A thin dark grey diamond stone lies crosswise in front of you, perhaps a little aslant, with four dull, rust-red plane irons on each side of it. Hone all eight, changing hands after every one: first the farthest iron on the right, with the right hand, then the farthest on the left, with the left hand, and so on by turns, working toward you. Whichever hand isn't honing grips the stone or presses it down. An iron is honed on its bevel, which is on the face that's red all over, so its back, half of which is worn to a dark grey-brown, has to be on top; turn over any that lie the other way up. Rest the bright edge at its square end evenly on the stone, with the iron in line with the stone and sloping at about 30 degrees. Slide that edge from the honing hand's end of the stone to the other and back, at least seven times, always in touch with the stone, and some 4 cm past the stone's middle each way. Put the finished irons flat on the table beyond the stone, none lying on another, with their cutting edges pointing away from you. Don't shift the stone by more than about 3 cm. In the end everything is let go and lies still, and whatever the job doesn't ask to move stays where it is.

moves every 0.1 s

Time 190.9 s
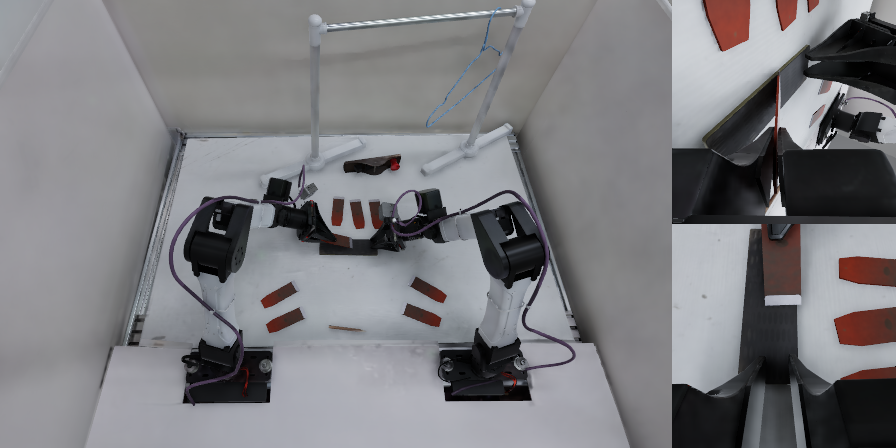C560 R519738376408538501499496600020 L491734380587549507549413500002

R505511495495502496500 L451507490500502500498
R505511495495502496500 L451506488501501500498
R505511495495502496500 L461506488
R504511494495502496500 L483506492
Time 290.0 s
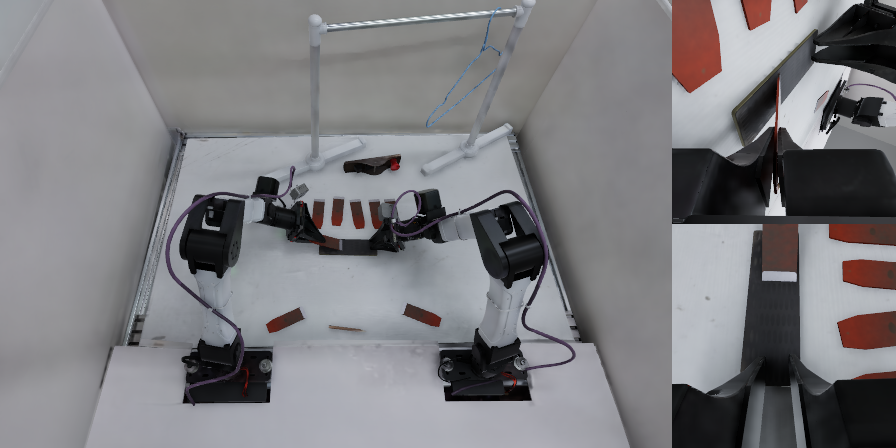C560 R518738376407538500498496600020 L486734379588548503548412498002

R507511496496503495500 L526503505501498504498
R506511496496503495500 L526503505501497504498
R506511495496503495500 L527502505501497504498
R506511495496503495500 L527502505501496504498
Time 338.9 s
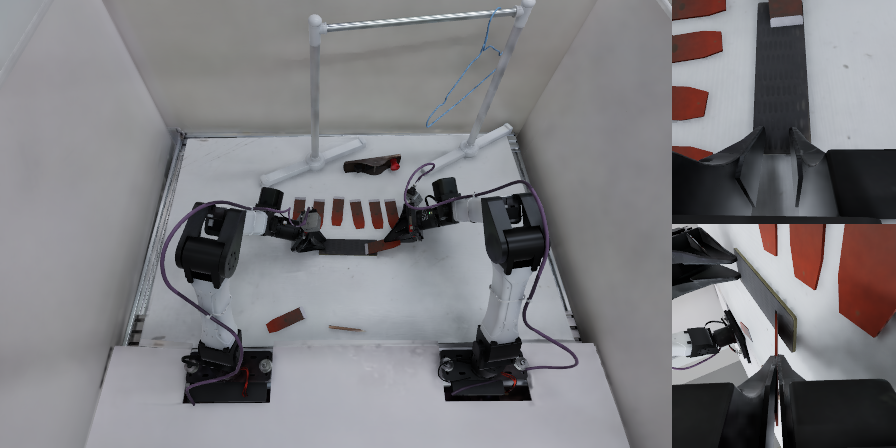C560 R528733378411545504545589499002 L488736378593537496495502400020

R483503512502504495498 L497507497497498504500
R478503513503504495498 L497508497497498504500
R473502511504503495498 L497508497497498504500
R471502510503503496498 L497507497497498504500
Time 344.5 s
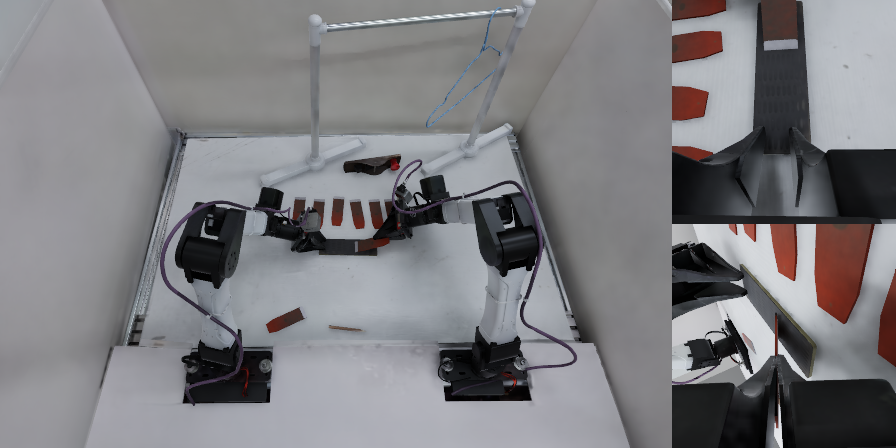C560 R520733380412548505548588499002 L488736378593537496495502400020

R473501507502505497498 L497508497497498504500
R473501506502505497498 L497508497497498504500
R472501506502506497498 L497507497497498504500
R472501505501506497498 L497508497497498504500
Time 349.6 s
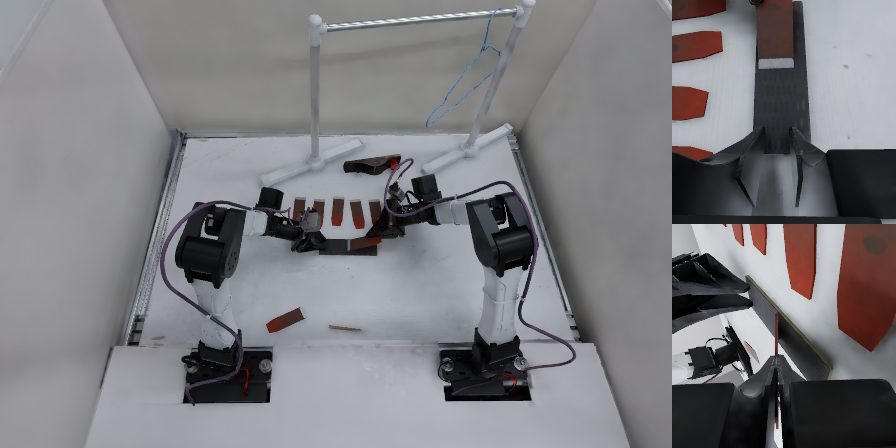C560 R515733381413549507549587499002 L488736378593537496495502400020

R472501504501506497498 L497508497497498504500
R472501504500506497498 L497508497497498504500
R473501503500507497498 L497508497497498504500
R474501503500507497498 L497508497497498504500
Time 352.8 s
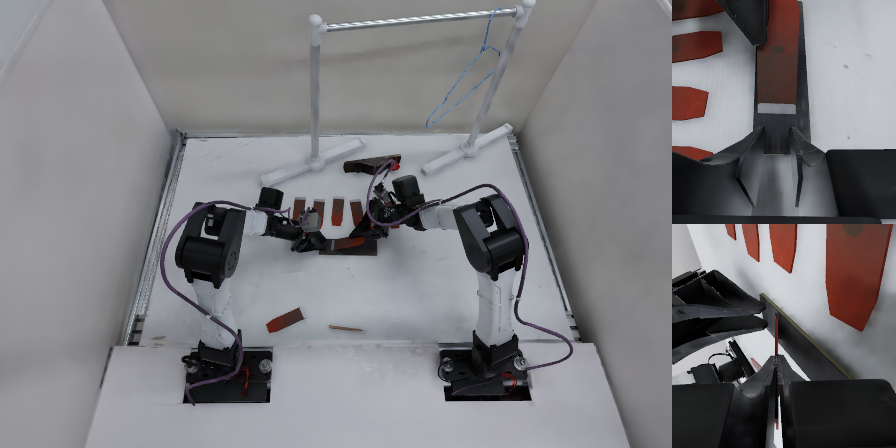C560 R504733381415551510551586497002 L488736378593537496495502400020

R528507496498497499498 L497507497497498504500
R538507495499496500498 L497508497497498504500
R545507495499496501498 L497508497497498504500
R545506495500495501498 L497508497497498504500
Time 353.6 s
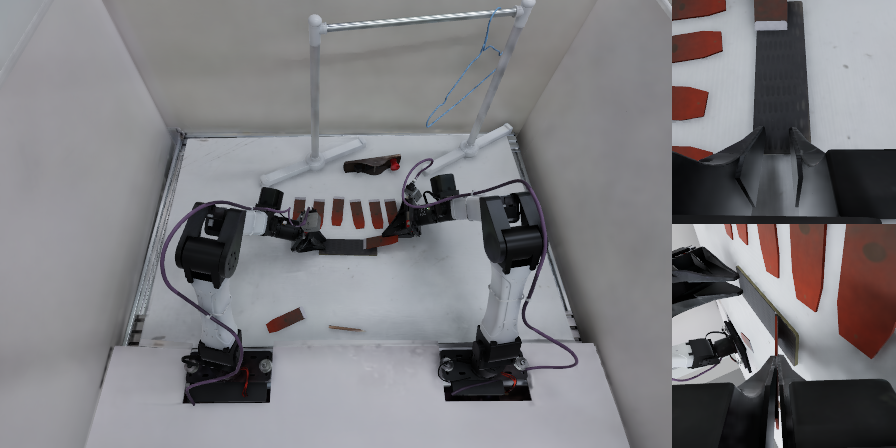C560 R528733382412547508547588498002 L488736378593537496495502400020

R510496493496509495498 L496480497497498504500
R506490498493516492498 L497481497497498504500
R508484504492521489498 L497482498497499503500
R511480513491525488498 L500482502
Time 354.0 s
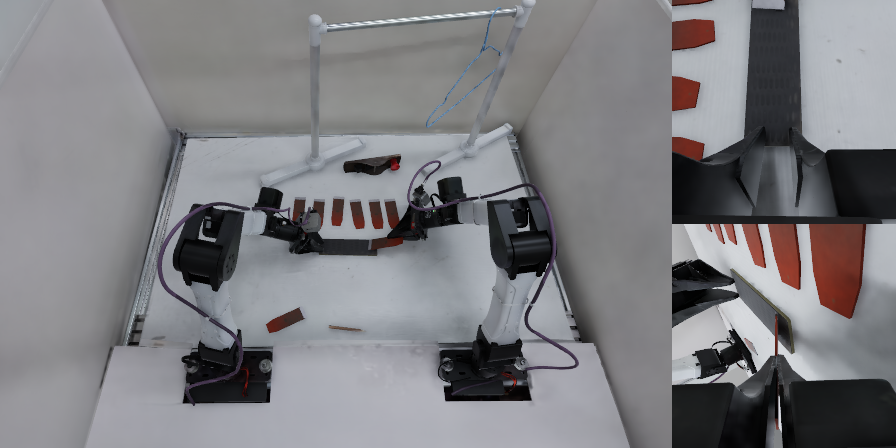C560 R531732381416553514551585487002 L486736376591541496496498400019

R512477520492527488498 L502482504
R514477522492528489498 L503482505
R515479521491529489498 L503482505
R516482521490529490498 L500476499501496503536
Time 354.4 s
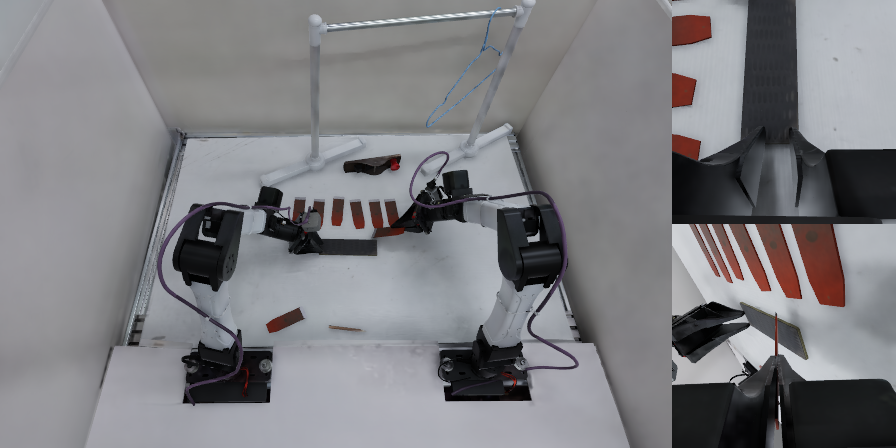C560 R534728386427563527555577469002 L485736375590543495497495400024

R517483521490530490498 L498471494501493506536
R517482523492529490498 L494470483502491509527
R516479525494528490498 L490474472502490510500
R513478523497523492498 L493484471501492509500
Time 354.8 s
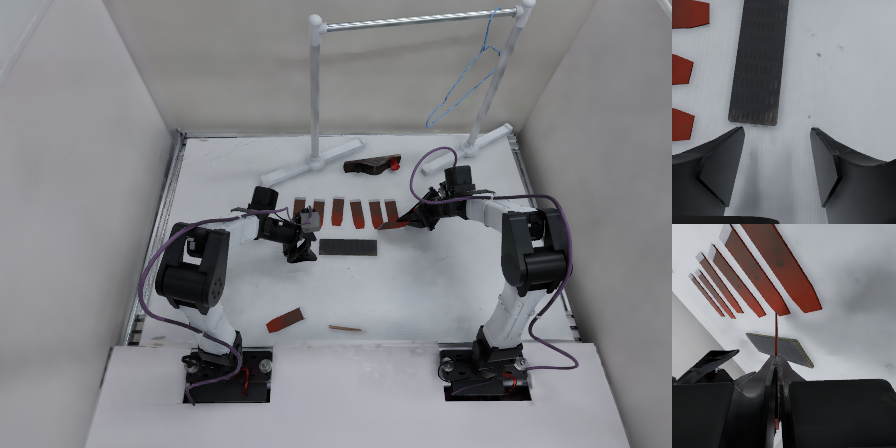C560 R539727391441573534553567448002 L481729369584553503507494400055

R514478523497523493498 L492491468500492510500
R514479522497523493498 L490495469500491510500
R512480520497521493498 L491497471500492509500
R513479521498521493498 L491496470501492509500
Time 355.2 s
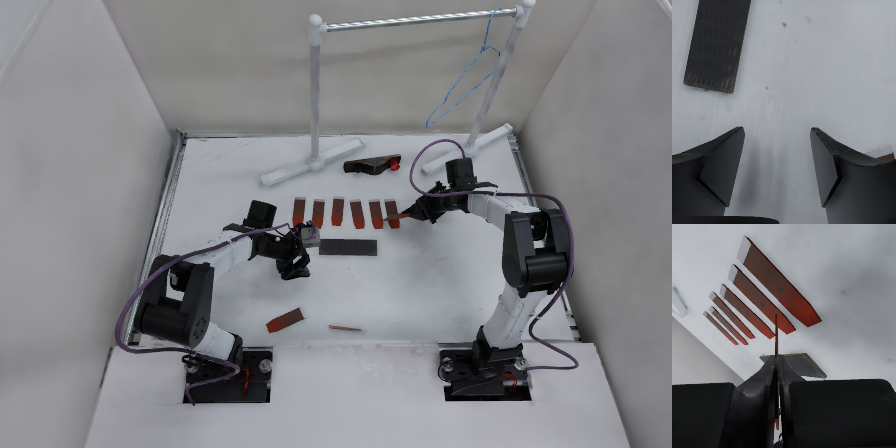C560 R543725396453579539547559435002 L476728358576564507516492402055

R513480521497522492498 L491497471501491510500
R511482518498520493498 L492499472501492508500
R511484518497521493498 L490500470501491509500
R512488518496522492498 L489501470501490510500
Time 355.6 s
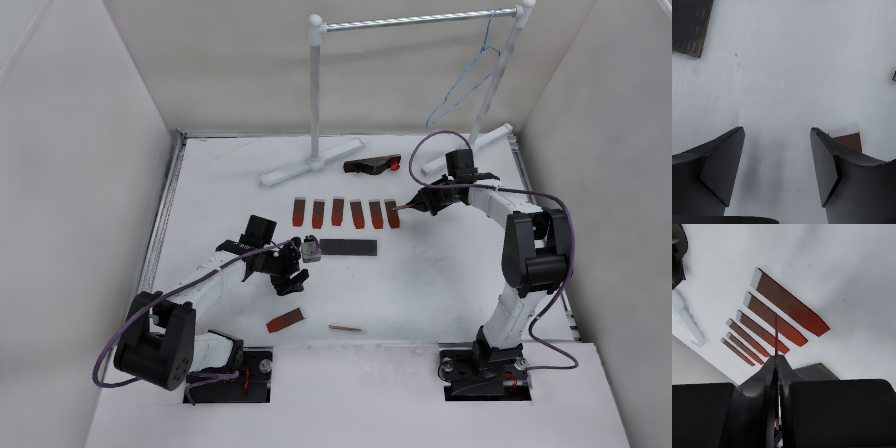C560 R546722401465584542540554426002 L472728347567573512525494403055

R511490516496520493498 L491503473500492508500
R512493518496521492498 L490504471500491509500
R513498517494522492498 L488506471499489510500
R512500515494521492498 L490507473499490509500
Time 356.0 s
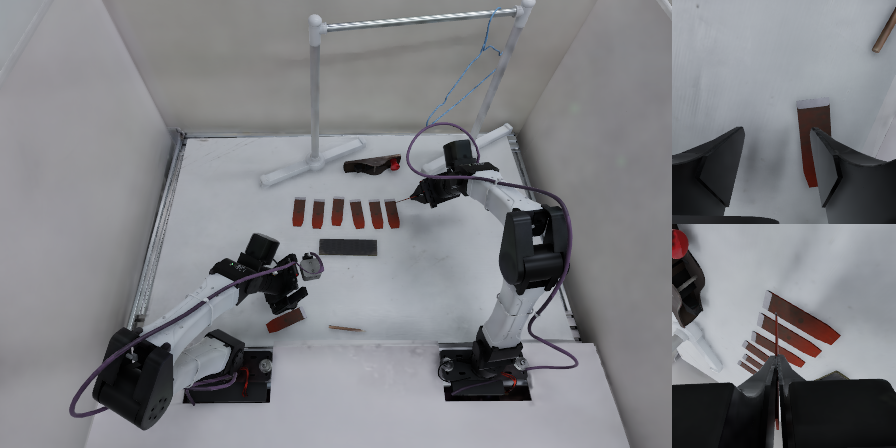C560 R549720405475587542532548418002 L468729337557581515532496405055

R512500514495520492498 L491507476500491507500
R511500512496519493498 L492508481500491505500
R510500511497517493498 L494510482500493504500
R509500511498515494498 L497508486501494502500
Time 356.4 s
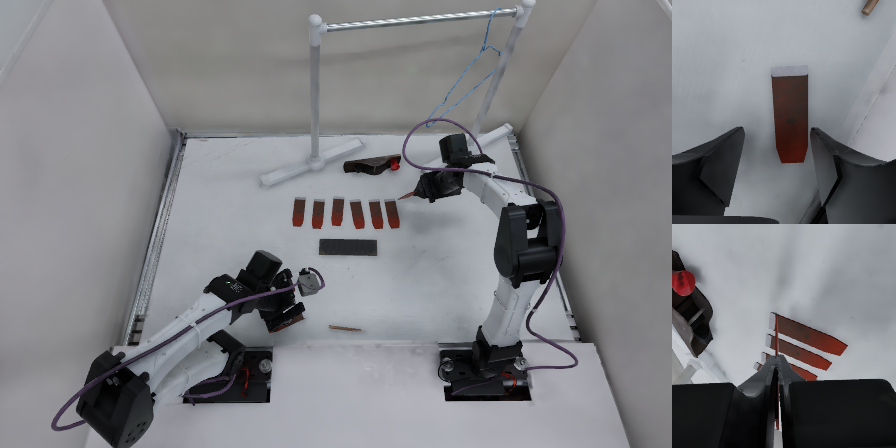C560 R552722409487591539521541411002 L462731327546587518539498408055

R508499509499513494498 L500505491502495501500
R506498507500510495498 L504503497502497499500
R504498506500510495498 L506504500502498497500
R502498506501510496498 L507505501502499496500
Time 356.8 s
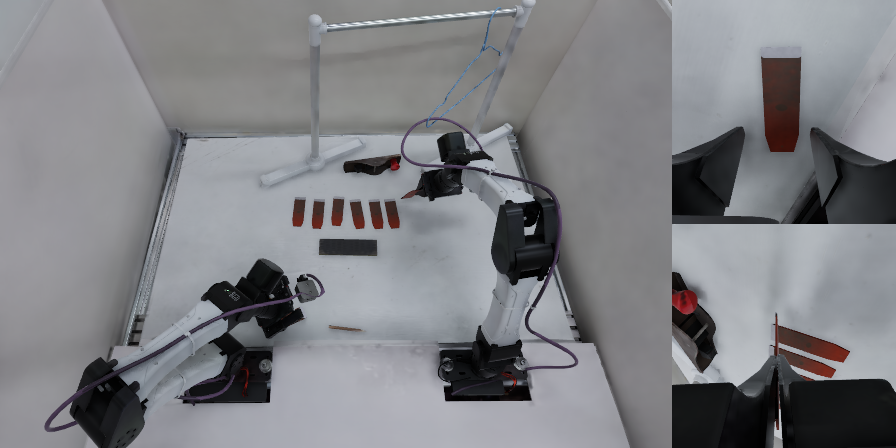C560 R554723410492593537516538409002 L460733324542589518542499409055

R502499506500510495498 L508506500503500495500
R502500506500510495498 L509505501504501495500
R503500506500511495498 L510504501504501494500
R503499506501510495498 L511504502503501494500
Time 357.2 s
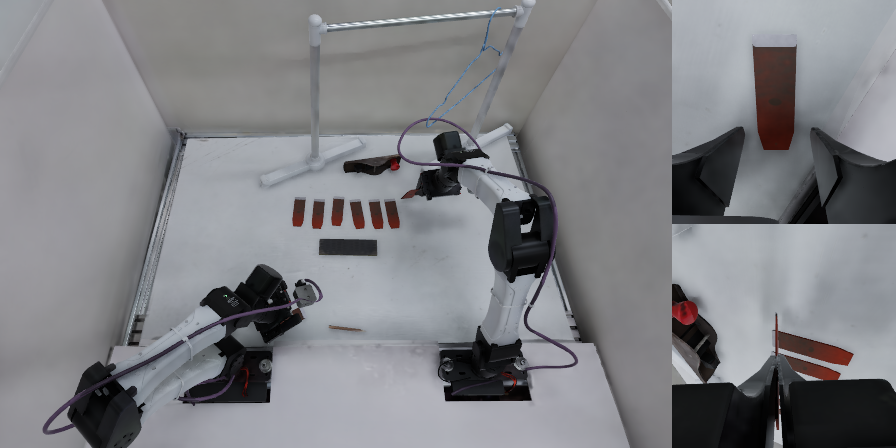C560 R554724411496594535512535407002 L458735322541589518543499410055

R503498505502508496498 L511502504503501494500
R502496505502506496498 L513500506504501494500
R502495505503505497498 L514498507504501494500
R502495505503505497498 L514498507504501494500
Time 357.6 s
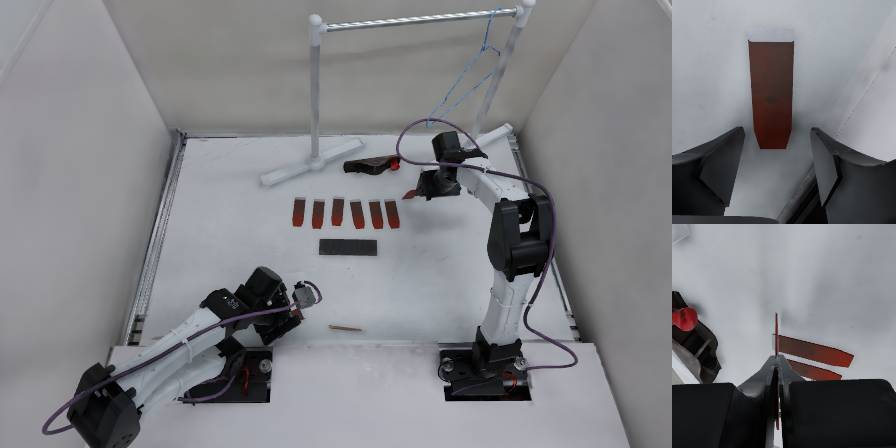C560 R555724411498594534510534406002 L458736321541590518543498410055

R501495505503504497498 L514497508504502494500
R501496504503504497498 L514497508504502494500
R500496504503502498498 L513497508504502494500
R501496503 L513496508504501494500
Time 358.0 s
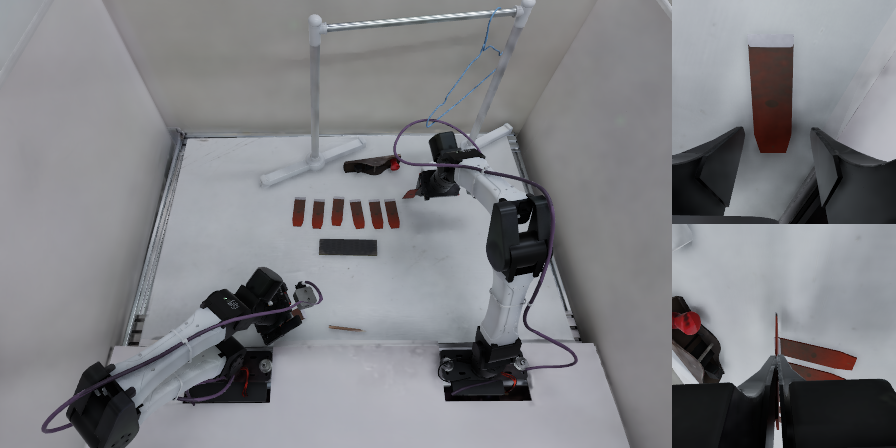C560 R555724411502594535508534406002 L459736322542589519543499410055

R501496503 L511496507503501494500
R500496503 L509496505502501496500
R500496503 L506498503501501497500
R500496502 L502499501
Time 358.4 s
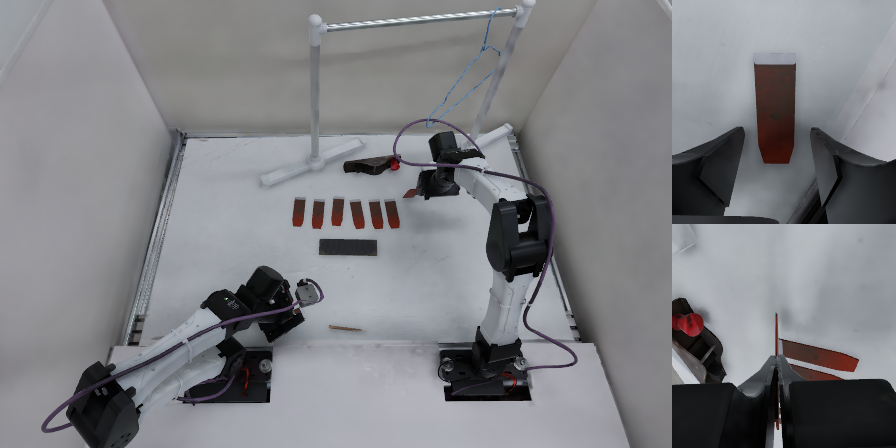C560 R555724412503593535507535407002 L462735324546586521542500409055

R500496501
R500497500
R500497500 L498501499
R500497499 L498501499
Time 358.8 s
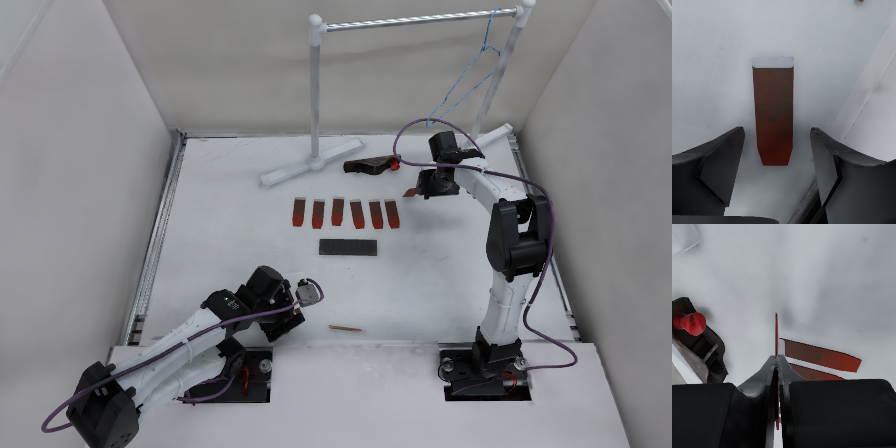C560 R555724412503593536507536407002 L462735324547586521542499409055

R500498499 L498501499
R500498499
R500498499 L498501499
R500498499 L498501499
R500498499 L498501499
L499501499
hold
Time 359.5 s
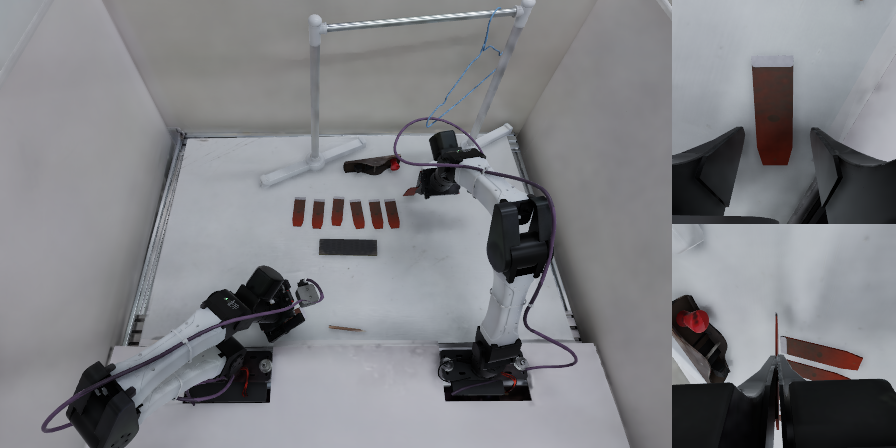C560 R555723412502593537507537407002 L462735323547586521542499409055

R500502499
R500502499
R499502499
R499507499 L497504501
R499513499 L495508503
R500515499 L496509502
R500515499 L499507503
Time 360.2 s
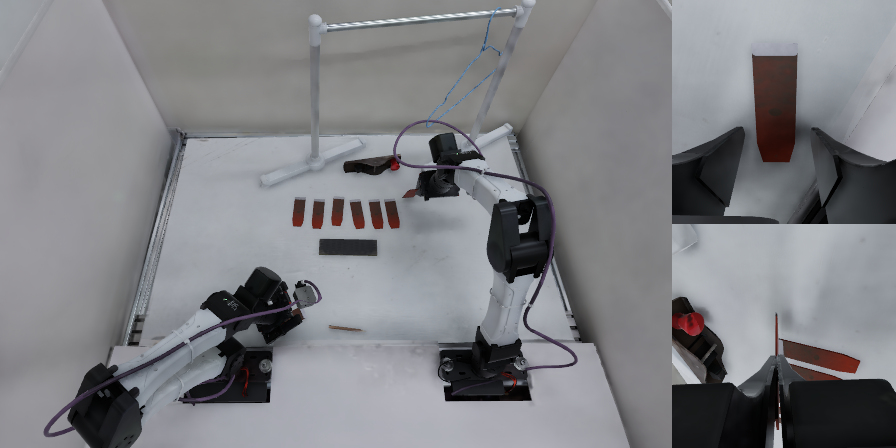C560 R555725412502593537507536407002 L460738323544587520543499410055

R500511501499500500540 L504503504502501498500
R500508502499500500540 L505502505502500497500
R500507501499500500537 L505502505502500497500
R500508501499500500505 L505502505
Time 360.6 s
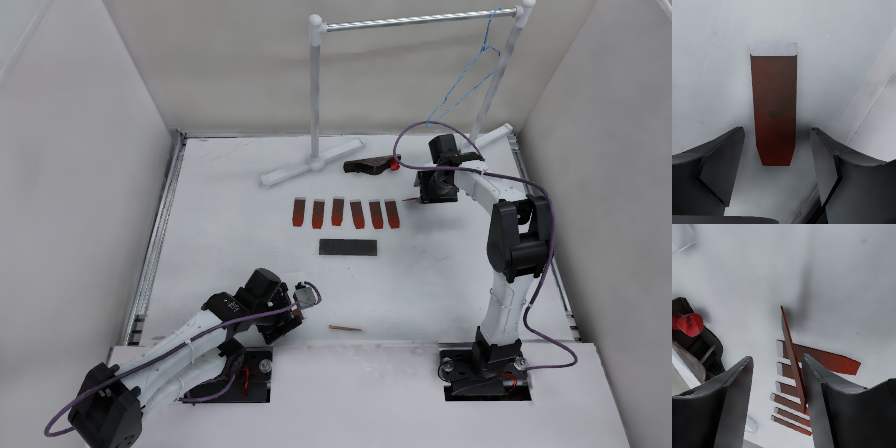C560 R555725412502593537507537407042 L460739323545587520542499409055

R496512497 L504503504
R492517493 L503504503
R494520480 L502505502
R495518471 L501507502
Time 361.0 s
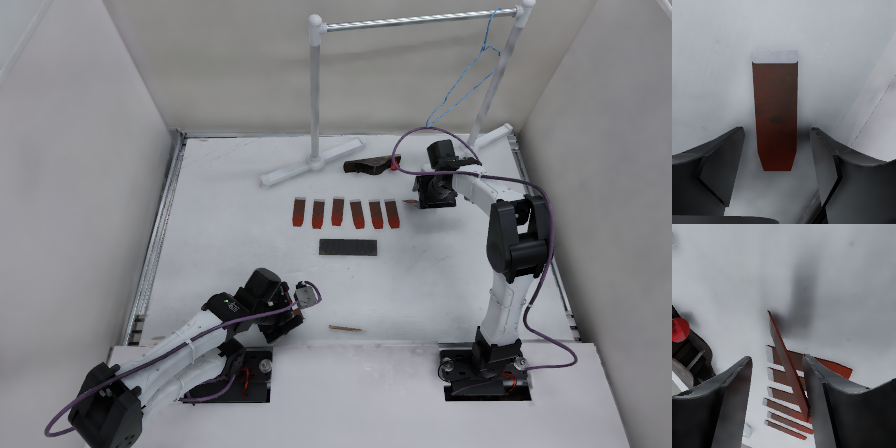C560 R554731408502594535508535407043 L461739324547586521542500409055

R497512465 L500508501500499500493
R499503468503502500500 L499509500500499501493
R499498473504502501500 L498509500499499502492
R499499475504502500500 L496509499
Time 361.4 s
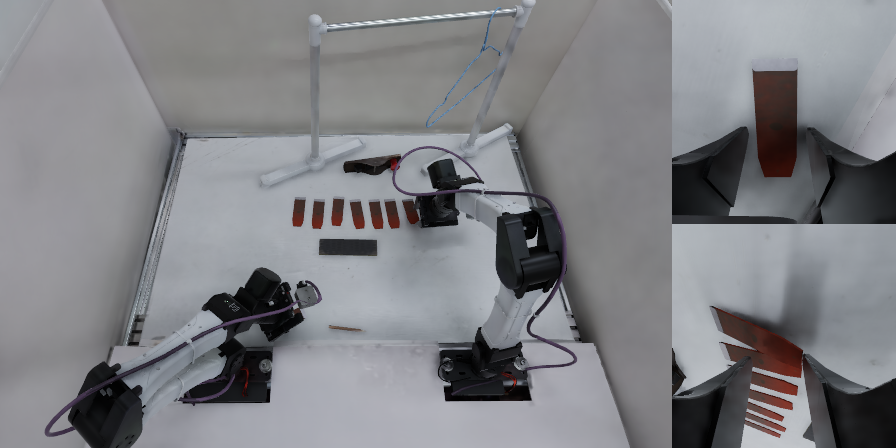C560 R554733396501594534509534406043 L462739324549584522541499409047

R498496485505497503500 L495509499499498503460
R497493492507491505500 L494509498499498503460
R494485497509484508500 L493509498499498504463
R491480498510478509500 L492509497498498504467
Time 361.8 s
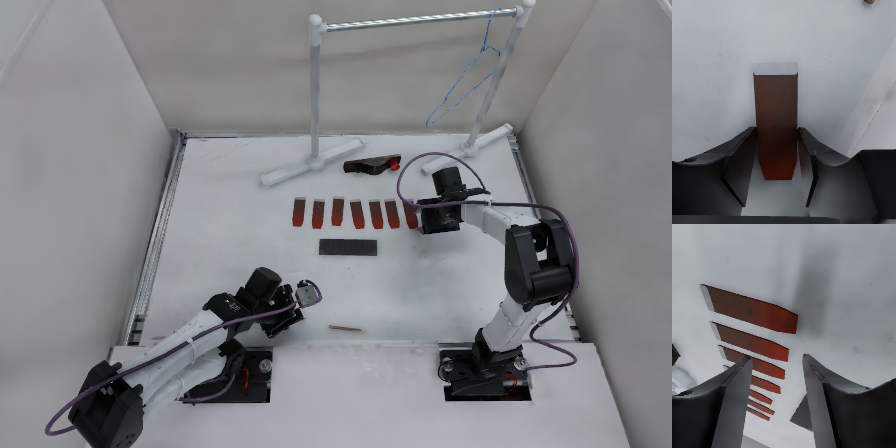C560 R553730392493591540514541410043 L463739325550584522541499409033

R490478496510477510500 L492494497498498504467
R487480494510476510500 L492479497498498504467
R487486493508479508500 L493473497498499504490
R485487491508478508500 L497467502499499503490
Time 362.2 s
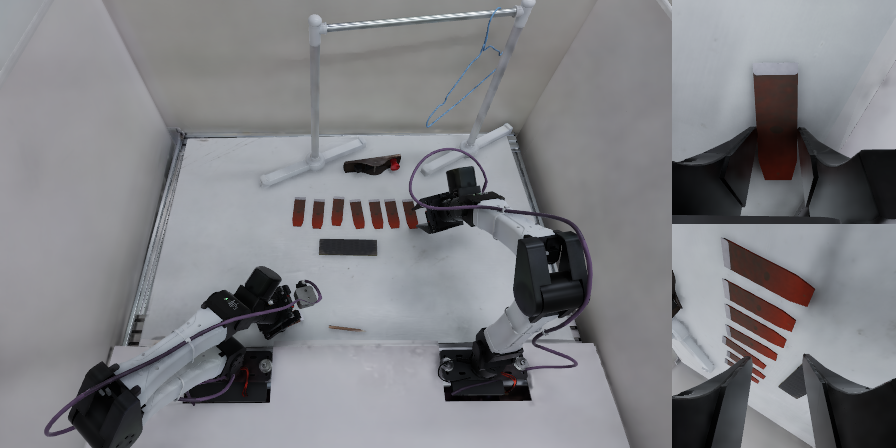C560 R550723390477586546527551418043 L460737323546587519542498409033

R484486490509476509500 L505465509
R482483488511474511500 L516463521503501497490
R481481487512473511500 L525461530505504495490
R485486491509479509500 L522469527504504495490
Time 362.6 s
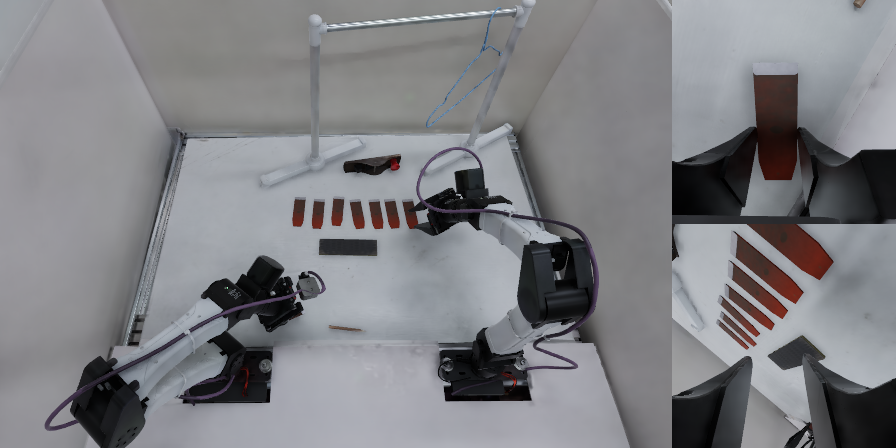C560 R547718387460579546538560430043 L463730326544588517541497409033

R483486490509479509500 L528470530505506492490
R483487489509478510500 L533468534507508488490
R486490490508482508500 L532467533508507487490
R485487489509480509500 L538465538509508486490
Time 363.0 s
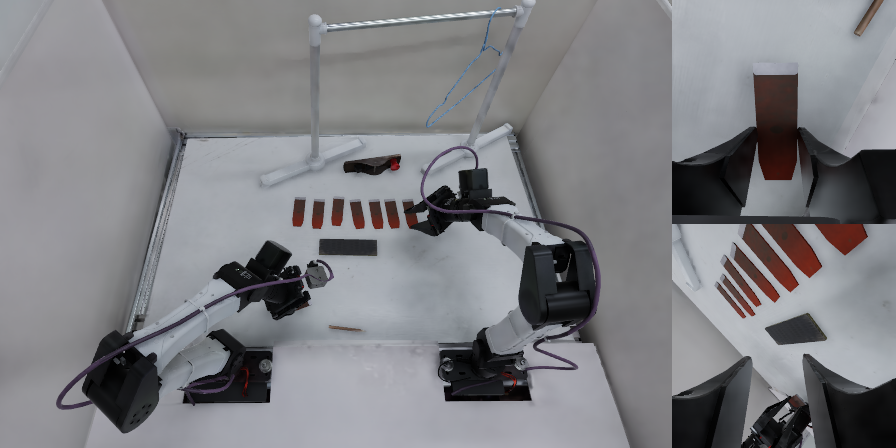C560 R543715384447573544544568441043 L467727331547587514536495407033

R483486488510478510500 L539466539509509485490
R485488490508482509500 L535468534508508487490
R484487489509480510500 L537467538509509486490
R483486488510479510500 L539466539509510486490
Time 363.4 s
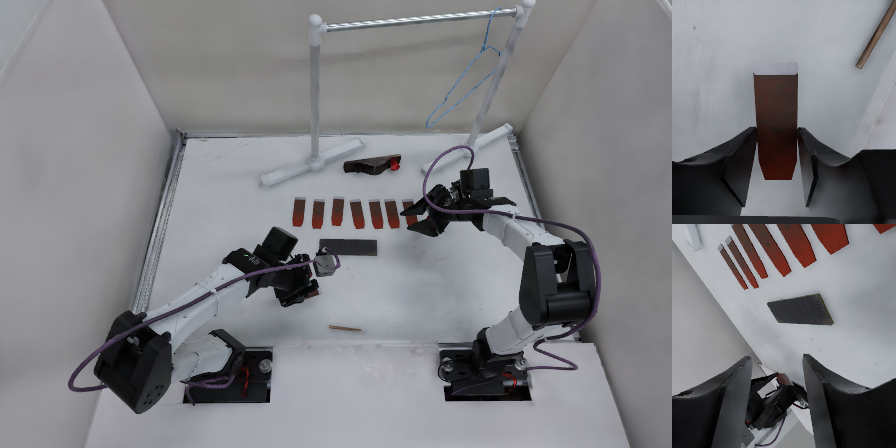C560 R539711381435565539548575454043 L474724338553584512530494405033

R486489490508482509500 L535468534508508487490
R484488489509480510500 L538468538509509486490
R482487489509478511500 L539467538509509485490
R485490492508482509500 L534469534508508487490
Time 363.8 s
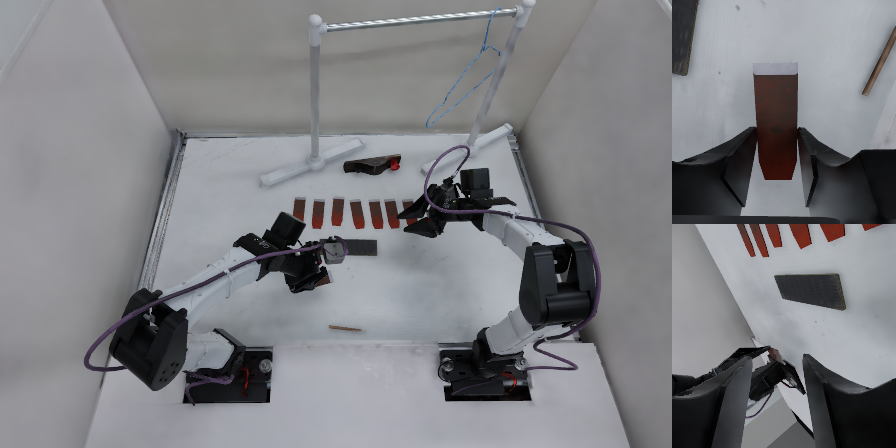C560 R536708377424557532548582469043 L481721346558581509523494403033

R483489492508480510500 L537467538508509486490
R481490490508478511500 L538466538508510486490
R484492492507481510500 L534468533508508487490
R480492489506479510500 L536468536508509486490
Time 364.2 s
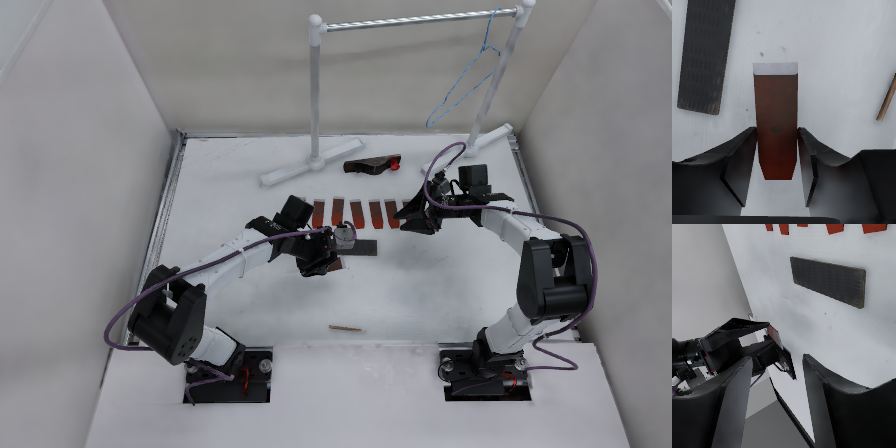C560 R533705376416549525546587483043 L489718353564577507517495402033

R479493485506478510500 L535469534508509486490
R480493487505480509500 L533469532507508487490
R481495487503483509500 L532470531507508487490
R484497488502486508500 L528470527507508488490
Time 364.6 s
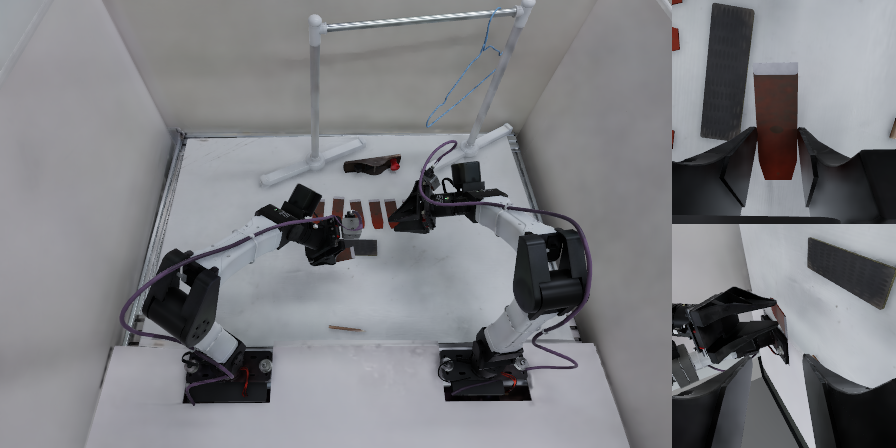C560 R529703373411543516543590496043 L494717359567574505512495401033

R484498490501487507500 L527470527507507488490
R485498492501488506500 L525471525507507489490
R487498494500490506500 L522473521506506489490
R489500494499492505500 L520474519506506490490
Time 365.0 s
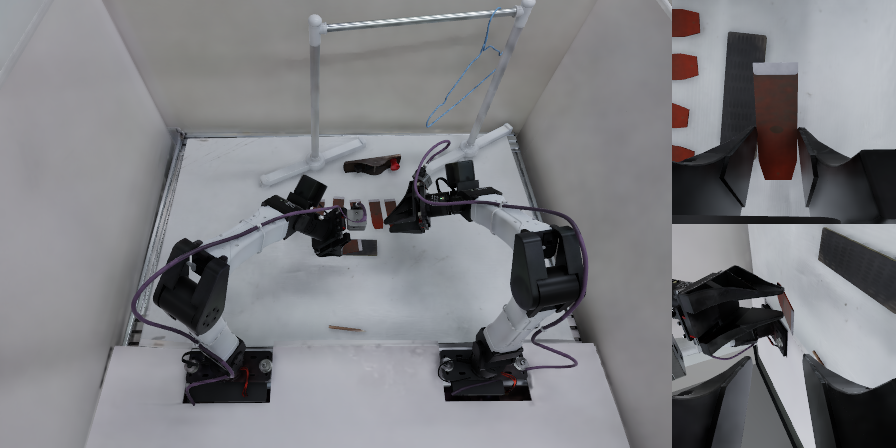C560 R525702371408539510539592503043 L499714364571570502506497400033

R490501495497494504500 L519474518505505490490
R490502496497495503500 L518475517505505490490
R490503497497496503500 L518475517505505490490
R490502498497496503500 L517475516505505490490
